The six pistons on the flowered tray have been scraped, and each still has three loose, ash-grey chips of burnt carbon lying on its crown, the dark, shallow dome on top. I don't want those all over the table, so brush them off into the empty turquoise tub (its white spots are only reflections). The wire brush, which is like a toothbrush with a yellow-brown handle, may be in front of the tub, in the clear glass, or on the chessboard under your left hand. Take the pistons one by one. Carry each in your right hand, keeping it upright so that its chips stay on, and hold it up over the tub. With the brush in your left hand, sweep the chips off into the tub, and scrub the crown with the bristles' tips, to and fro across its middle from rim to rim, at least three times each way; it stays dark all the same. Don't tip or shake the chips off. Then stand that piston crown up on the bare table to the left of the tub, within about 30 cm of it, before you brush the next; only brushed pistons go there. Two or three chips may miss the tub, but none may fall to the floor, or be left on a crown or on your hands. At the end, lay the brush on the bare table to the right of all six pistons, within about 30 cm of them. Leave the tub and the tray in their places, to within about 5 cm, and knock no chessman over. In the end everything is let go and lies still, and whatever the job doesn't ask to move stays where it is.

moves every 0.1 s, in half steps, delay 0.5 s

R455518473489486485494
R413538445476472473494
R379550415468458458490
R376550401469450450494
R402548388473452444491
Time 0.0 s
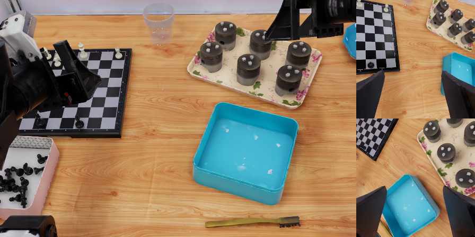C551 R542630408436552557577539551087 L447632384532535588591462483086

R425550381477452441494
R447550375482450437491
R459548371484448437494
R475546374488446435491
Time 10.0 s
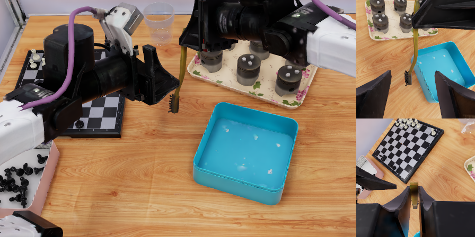C551 R495626402431538562573537558011 L487636390571526565570476433065

R502510500
R502512500
R502510502
R502510500
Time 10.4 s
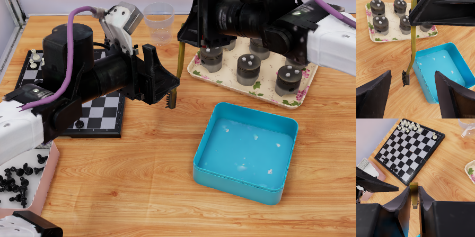C551 R494623402431536562572537559011 L487635390571525565570477432065

R502510500
R502510500
R502510500
R502510500 L517490519504500498500
R502510500 L534484536508500498500
R500510500 L545492547506502498490
R500510500 L547504547506500498490
R500510500 L542514542504498500485
R500510500 L542512538504498498491
R500508500 L530502530504498498494
R502506498 L517496521504498496500
R502504498 L505492512
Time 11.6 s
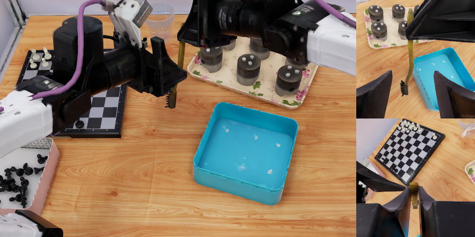C551 R494623402431536562572537559011 L491634394572524565569478431059

L504492508
L504496506
L504498506
L504498504
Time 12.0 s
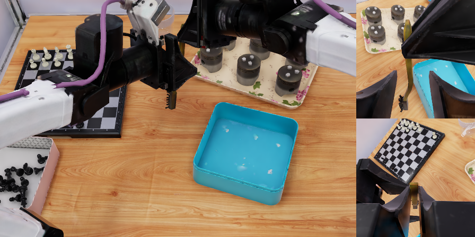C551 R494624402431537562572537559011 L497637398572525565569479431048

L502500504
hold
hold
hold
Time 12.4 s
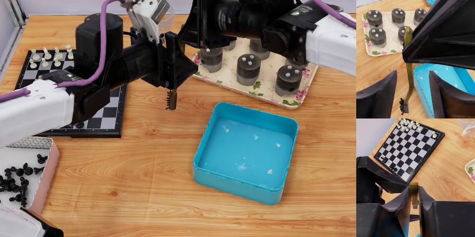C551 R494624402431537562572537559011 L497636399572523565569479431048

L500502500500500500485
L500500500500500500485
L500502500500500500490
hold
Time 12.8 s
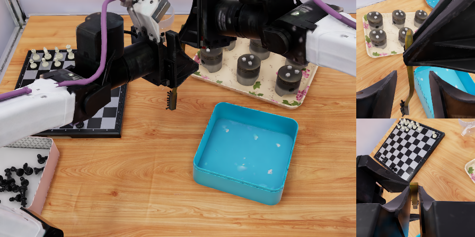C551 R494624402431537562572537559011 L497636400572523566569479431048

hold
hold
L500502498500500500486
L500502498500500500486
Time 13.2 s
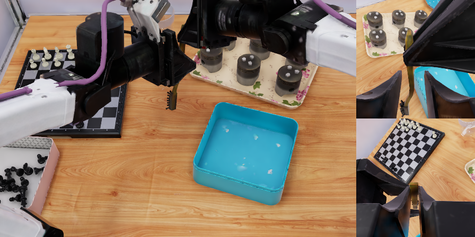C551 R494624402431537562572537559011 L497636400572523566569479431034

L500502498500500502490
hold
hold
hold
L500502498500502502488
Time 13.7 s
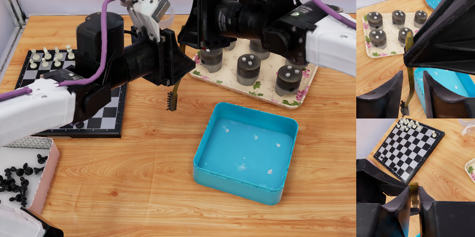C551 R494625402431538562572537558011 L497636400572522566569479431025

L500504498500502502488
L500504498500500500492
L500502498
hold
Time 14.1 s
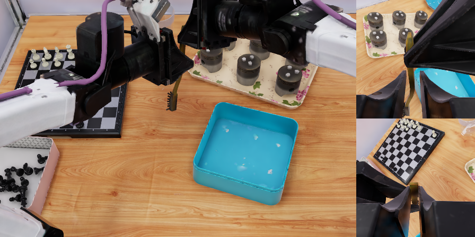C551 R494625402431538562572537558011 L497636400572522566570479431020

hold
L500502498500502500493
L500502498500502500493
L500502498500502500494
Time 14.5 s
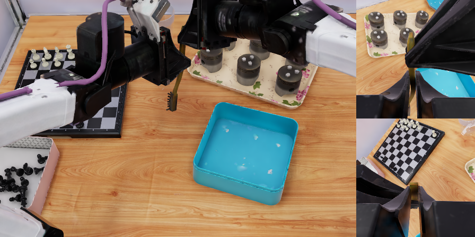C551 R494625402431538562572537558011 L497636400571523567570479432008

L500502498500502500494
L500502498500502500494
hold
hold
R500498500500500500514
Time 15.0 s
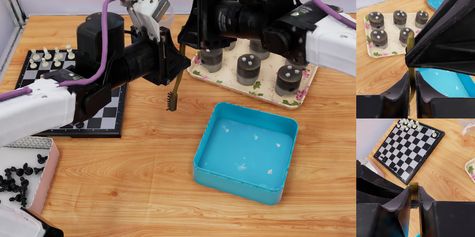C551 R494625402431538562572537558011 L497636400571523567570479432007

R500498500500500500513
R500498500500500500512
hold
L496502504
L496502504
L496502504
R519480489 L498502502
R539462476 L498502504
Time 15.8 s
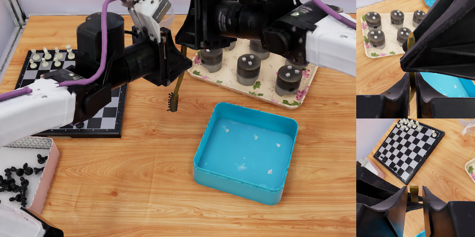C551 R494625402431538562572537558023 L498636399573522565568479430007

R553452479500500496500 L480500527489484485494
R561448486502498494500 L463498552478472469494
R536500540501496480515 L448498571469462454494
R509546589500494468515 L439498581463458444494
R489582628500490460522 L439494577466458438494
R488618640497488454512 L438488573468460434494
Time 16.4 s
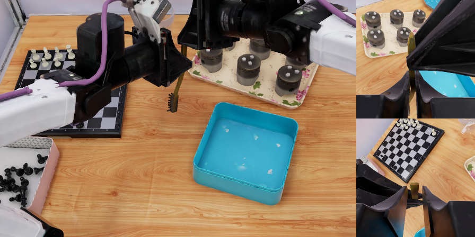C551 R497623401431538562573537558023 L498636399573522565568479430007

R502628636495486452520 L432484570470460430494
R510612633497486454513 L428482570472460428494
R521602627499482456523 L422482566474462426494
R531606622497480456514 L418482563478462425494
